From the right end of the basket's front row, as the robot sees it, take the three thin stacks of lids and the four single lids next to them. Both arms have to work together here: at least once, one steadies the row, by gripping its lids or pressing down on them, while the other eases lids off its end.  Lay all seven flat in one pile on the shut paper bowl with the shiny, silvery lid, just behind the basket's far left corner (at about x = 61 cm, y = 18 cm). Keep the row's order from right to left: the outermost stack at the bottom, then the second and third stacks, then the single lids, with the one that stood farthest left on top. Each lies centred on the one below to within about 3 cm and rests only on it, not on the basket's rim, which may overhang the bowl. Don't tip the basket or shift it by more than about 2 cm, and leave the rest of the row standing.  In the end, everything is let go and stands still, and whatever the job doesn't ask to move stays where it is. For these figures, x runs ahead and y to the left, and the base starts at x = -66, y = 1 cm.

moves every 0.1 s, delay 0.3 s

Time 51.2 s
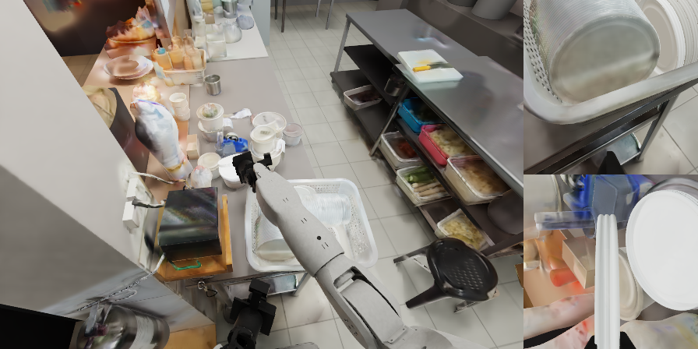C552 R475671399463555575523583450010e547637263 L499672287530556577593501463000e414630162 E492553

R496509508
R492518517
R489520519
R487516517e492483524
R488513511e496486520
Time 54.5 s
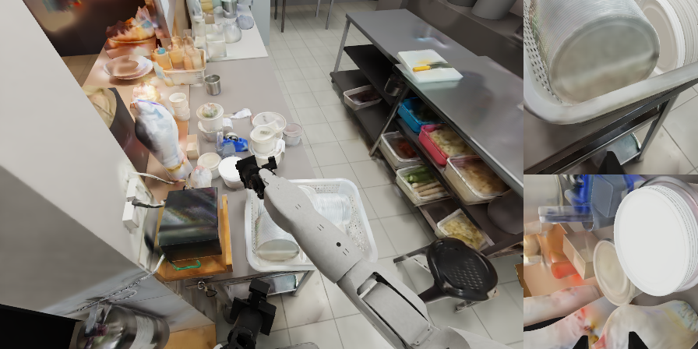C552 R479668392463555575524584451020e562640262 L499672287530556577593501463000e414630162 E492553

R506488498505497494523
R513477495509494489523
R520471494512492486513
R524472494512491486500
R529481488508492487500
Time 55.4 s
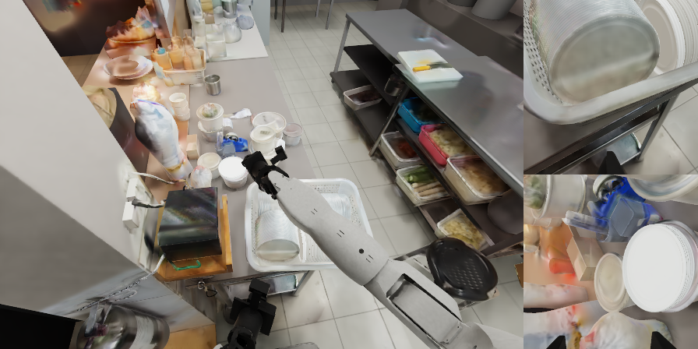C552 R489656387465550579549582470043e579639262 L499672287530556577593501463000e414630162 E492553

R529505475499496492500
R522503484500497494500
R522504483500497494500
R524503479499496493500
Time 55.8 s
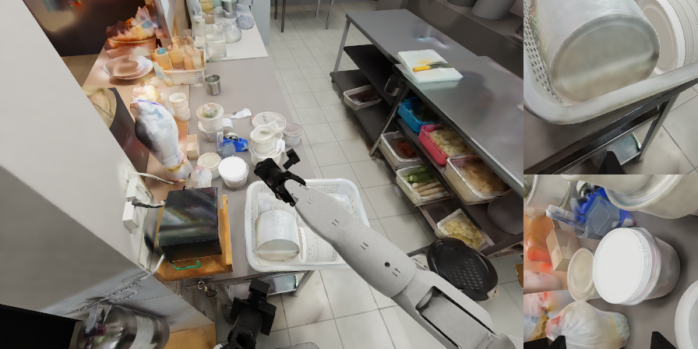C552 R500657379465553577561576475043e592639257 L499672287530556577593501463000e414630162 E492553

R526504474499495492500
R522505483499496494500
R523505483499497494500
R525504480499496493500
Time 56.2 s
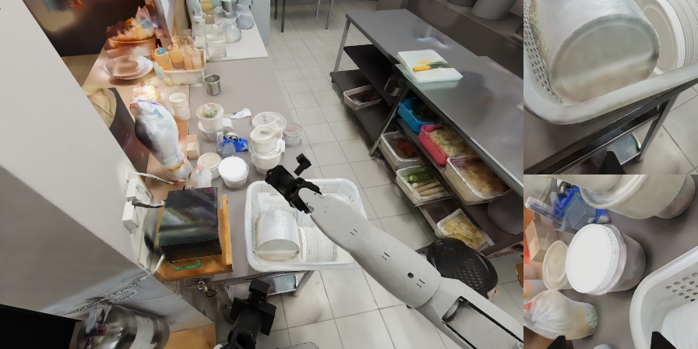C552 R509657371466556575568570478043e603638253 L499672287530556577593501463000e414630162 E492553

R526503475499495493500
R523504483499497494500e522492487
R523505482499497494500e521492486
R523504479500496493500
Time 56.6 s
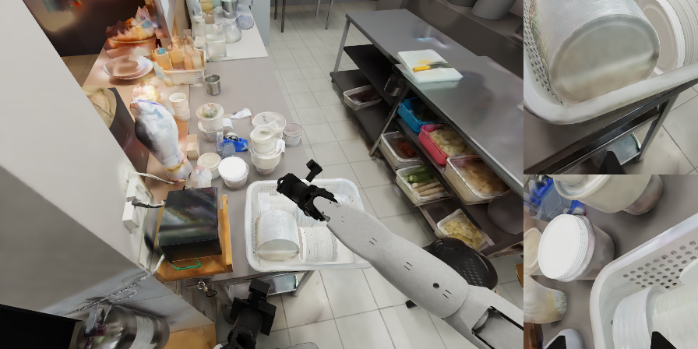C552 R518659364468560573575563481043e613635249 L499672287530556577593501463000e414630162 E492553

R526504473499494492500
R523505482499496494500
R523505483499497494500 L510498511
R525503480499496493500 L520498521499501501500
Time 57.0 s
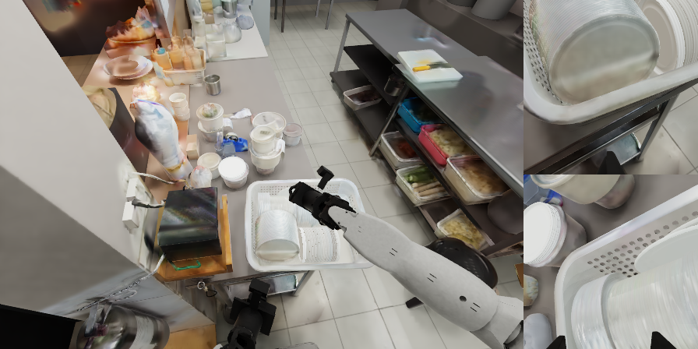C552 R528661356470563571581556485043e623631244 L499672287530556577593501463000e414630162 E492553

R527504474499495492500 L526495530499501500500
R523504483499497494500 L518492524
R523504483499497494500 L518493522500501500500
R524502480499496493500 L522498522
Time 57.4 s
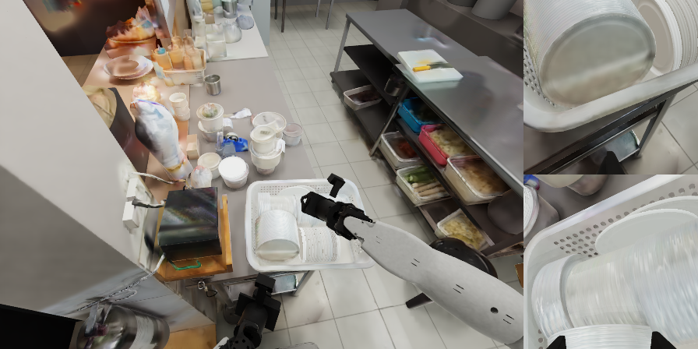C552 R537663348472567569587548489043e633625239 L503673291530558576593501463000e418633165 E492553

R528504475499495492500 L526500525498502500500
R523504483499497494500 L519493523
R522503483499497494500e518481488 L518493522
R524502479500495493500e520478487 L522498522499501501500
